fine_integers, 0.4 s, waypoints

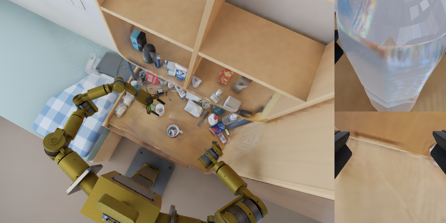R 384 -330 232, 5 -18 -98, 96 27 0, 67. L 509 103 112, 0 -79 -61, -100 0 0, 83. Camera 255 -60 1500, 19 9 -98, 45 -89 1
38425,-32995,23223,18019,23896,-1678,6704,50941,10324,11224,16772,-16740,8215,8333

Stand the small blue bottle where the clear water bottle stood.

38422,-32990,23228,18024,23951,-1758,6882,50847,10950,11624,16737,-16778,8201,9100
